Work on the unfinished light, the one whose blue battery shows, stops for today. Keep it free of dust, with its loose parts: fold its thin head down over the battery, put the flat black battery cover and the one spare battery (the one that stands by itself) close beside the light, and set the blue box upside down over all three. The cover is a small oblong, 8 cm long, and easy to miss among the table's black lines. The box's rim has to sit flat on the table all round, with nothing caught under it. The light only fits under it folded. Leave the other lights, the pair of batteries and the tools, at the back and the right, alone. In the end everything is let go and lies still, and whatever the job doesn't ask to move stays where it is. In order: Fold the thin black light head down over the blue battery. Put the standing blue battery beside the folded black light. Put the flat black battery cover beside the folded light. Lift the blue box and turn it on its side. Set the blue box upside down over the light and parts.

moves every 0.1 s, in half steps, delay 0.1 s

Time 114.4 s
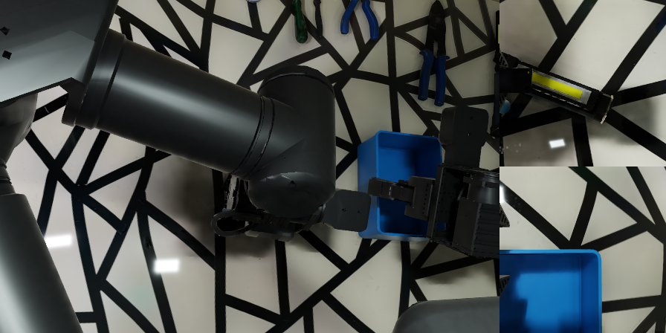C572 R597685289501595531600500496042e674616244 L542688280509597524485525404021e469591282

L531504442508538503490e558482513
L527514451508536503490e557486512
L520522459509532504490
L513546473504518503490
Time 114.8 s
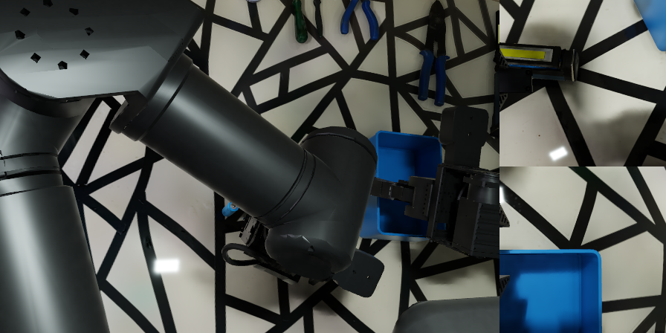C572 R597685289501595531600500496042e674616244 L549690270515595527461531413021e479590284

L506566486499506503490
L499566489
L503554496
L502544504
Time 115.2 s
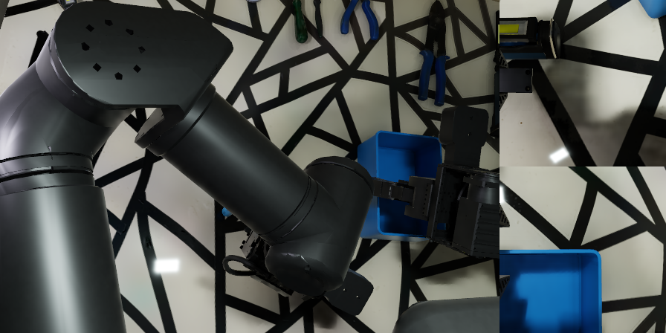C572 R597685289501595531600500496042e674616244 L551701267515595527456531416021e485597285

L500536504
L499528503
L501524502e496526497
L500520500e494524496
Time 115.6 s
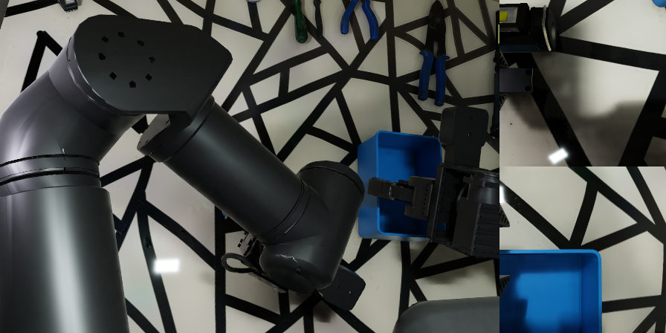C572 R597685289501595531600500496042e674616244 L551707268515595527456531416021e486601285

L498516501
L497512504
L499512503
L499512503
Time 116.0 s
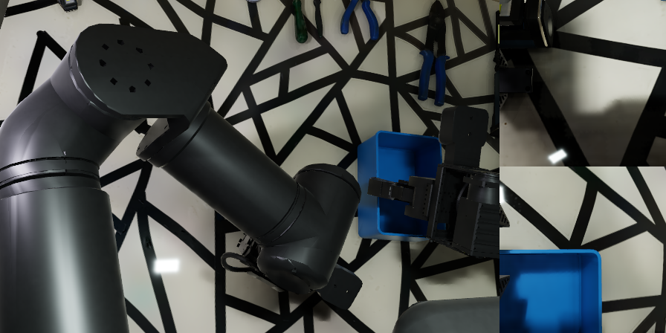C572 R597685289501595531600500496042e674616244 L551710268515595527456531416021e485604284

L499514503
L500512500
L499506498e495512498
Le492510497
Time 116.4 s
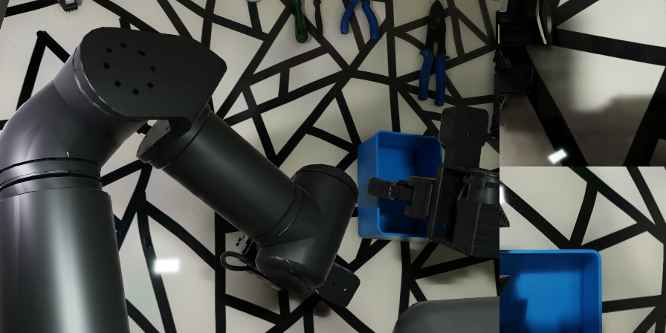C572 R597685289501595531600500496042e674616244 L552712269515595527456531416021e486605284

hold
hold
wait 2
L498500501500500500514
L500500500500500500512
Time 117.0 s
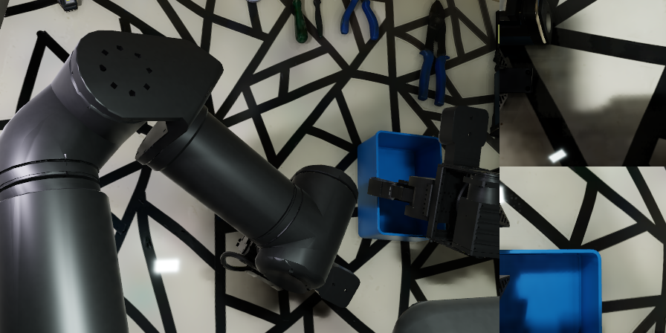C572 R597685289501595531600500496042e674616244 L552712269515595527456531416021e485606284

L500500500500500500509
hold
hold
hold
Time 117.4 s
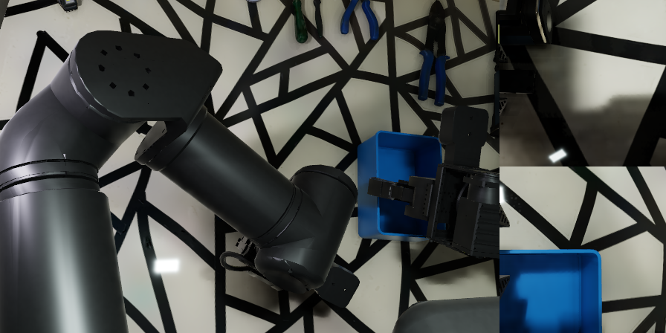C572 R597685289501595531600500496042e674616244 L551712269515595527456531416030e485606284

hold
L498466496499498498500
L496430491
L498414496500500496500
L499414498
L484424504497496495540
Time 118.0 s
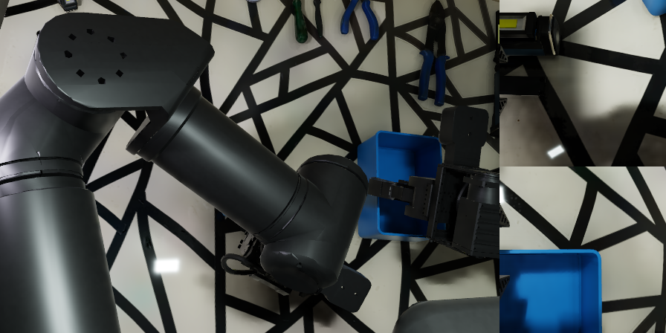C572 R597685289501595531600500496042e674616244 L550699266516595525457530415030e480600284

L471432510495492494540
L452452515491490491530e401446471
L445468523488488486512e376456453
L441478521488488490500
